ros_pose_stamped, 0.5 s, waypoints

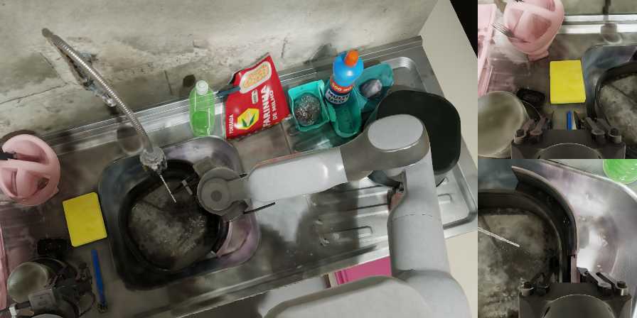R 422 30 -32, 23 8 -97, 34 -94 0, 28. L 312 359 121, 57 0 -82, 0 -100 0, 34. Camera 123 40 1238, 28 -8 -96, -28 -96 0
right_pose: {position: {x: 0.4216, y: 0.0301, z: -0.0323}, orientation: {x: -0.978, y: -0.170, z: -0.120, w: 0.020}}
right_gripper: {position: 0.0275}
left_pose: {position: {x: 0.3121, y: 0.3588, z: 0.1210}, orientation: {x: 0.954, y: -0.001, z: 0.299, w: 0.001}}
left_gripper: {position: 0.0336}

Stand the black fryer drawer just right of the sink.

right_pose: {position: {x: 0.4222, y: 0.0288, z: -0.0218}, orientation: {x: -0.978, y: -0.168, z: -0.122, w: 0.019}}
right_gripper: {position: 0.0000}
left_pose: {position: {x: 0.3120, y: 0.3593, z: 0.1226}, orientation: {x: 0.954, y: -0.001, z: 0.300, w: -0.001}}
left_gripper: {position: 0.0337}
